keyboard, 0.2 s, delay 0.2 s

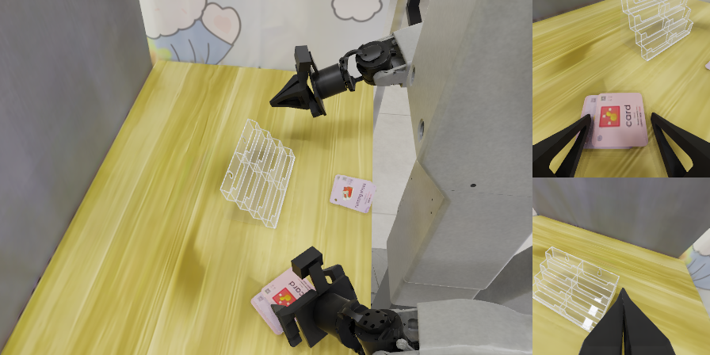R 18 609 705, -92 39 -8, -15 -15 98, 0. L 50 715 334, -48 62 61, 79 1 61, 89. Camera 740, 0 77 64, 100 0 0

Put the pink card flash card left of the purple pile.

L> f2
